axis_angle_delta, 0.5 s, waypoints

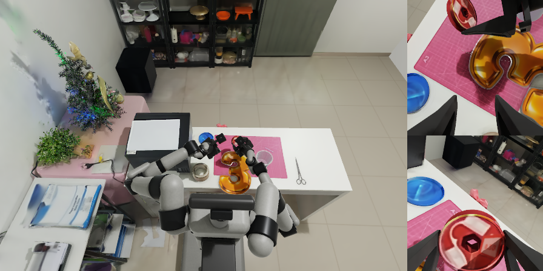R 521 -121 147, 82 49 -31, 57 -75 34, 58. L 432 -6 199, 40 -54 -74, -87 -47 -13, 36. Camera -178 29 1232, 56 4 -83, 4 -100 -2

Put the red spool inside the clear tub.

right position: -1.5 -0.3 1.7; rotation: 0.00 -0.82 0.58 17.2; gripper: 1.7
left position: 3.5 -4.5 1.6; rotation: -0.93 0.26 0.27 18.9; gripper: 3.6
